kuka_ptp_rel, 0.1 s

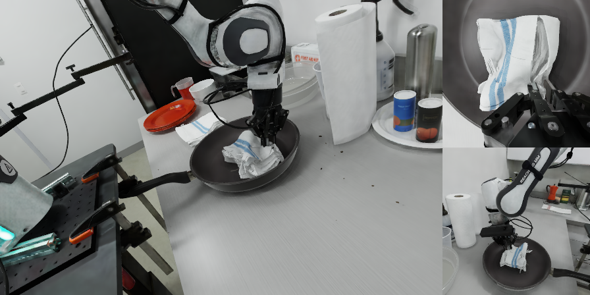R joints -12 57 11 -95 -20 134 94, 578 -12 42, -27 -3 -96, 95 13 -27, 14. Camera 347 -533 429, 17 84 -52, 86 -38 -34

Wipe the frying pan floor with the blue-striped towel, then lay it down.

GRIP(0.3)
